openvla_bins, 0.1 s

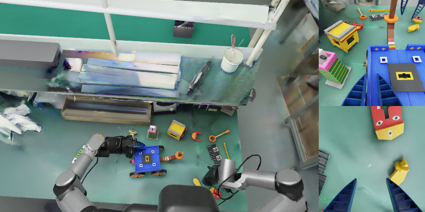R 267 399 1257, -10 35 93, -69 65 -32, 53. L -91 237 1257, 85 16 51, 10 89 -45, 17. Camera 1356, 2 -45 -89

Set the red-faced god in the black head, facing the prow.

121 141 122 127 135 143 134 128 128 128 128 128 128 44
